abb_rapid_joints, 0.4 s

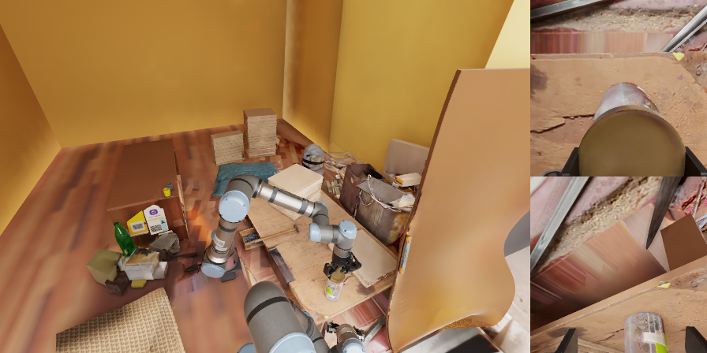R joints -84 -95 -148 1 122 137, 413 -254 99, 36 56 -74, -84 53 0, 88. L joints -115 -108 -94 -68 90 59, 484 -63 163, 0 1 -100, -99 -10 0, 81. Camera -69 -676 1210, 26 80 -54, 95 -30 0
T_ROB_R: MoveAbsJ [-84.3,-94.6,-147.6,1.5,121.6,136.5], vmax, fine, tool0;
T_ROB_R: g_MoveTo 87.6;
T_ROB_L: MoveAbsJ [-114.9,-108.0,-93.9,-68.4,90.3,59.2], vmax, fine, tool0;
T_ROB_L: g_MoveTo 80.8;

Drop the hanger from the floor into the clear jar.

T_ROB_L: MoveAbsJ [-115.2,-109.0,-94.2,-67.0,90.2,58.9], vmax, fine, tool0;
T_ROB_L: g_MoveTo 40.3;
